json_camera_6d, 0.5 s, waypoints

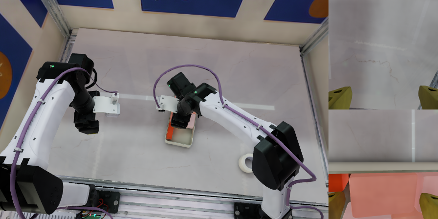R 56 13 813, -19 20 96, 18 -95 24, 76. L -234 28 683, 0 44 90, 11 89 -43, 71. Camera 802, 1 -39 -92
{"right": {"position": [0.056, 0.013, 0.813], "rotation": [-0.964, -0.222, -0.149, 0.183, -0.954, 0.237], "gripper": 0.076}, "left": {"position": [-0.234, 0.028, 0.683], "rotation": [0.993, -0.104, 0.047, 0.114, 0.894, -0.433], "gripper": 0.071}}

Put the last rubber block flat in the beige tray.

{"right": {"position": [0.060, -0.014, 0.748], "rotation": [-0.965, -0.216, -0.148, 0.177, -0.954, 0.241], "gripper": 0.074}, "left": {"position": [-0.234, 0.029, 0.683], "rotation": [0.993, -0.105, 0.046, 0.114, 0.894, -0.433], "gripper": 0.072}}
